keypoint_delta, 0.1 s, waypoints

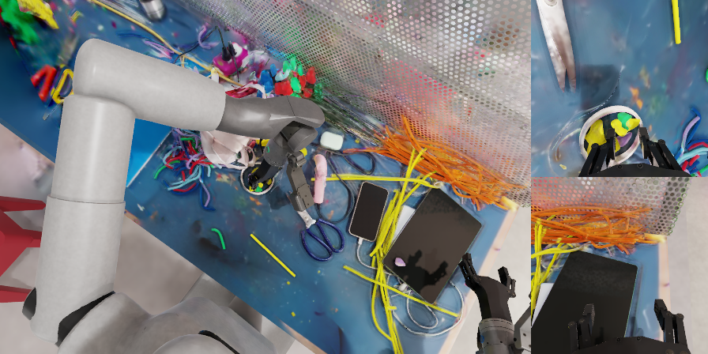R 478 728 -20, 31 55 77, 93 1 -38, 72. L -17 813 183, -28 93 -23, -77 -36 -53, 29. Camera 846, 0 97 24, 100 0 0

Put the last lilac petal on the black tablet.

L502511499499502506492499501
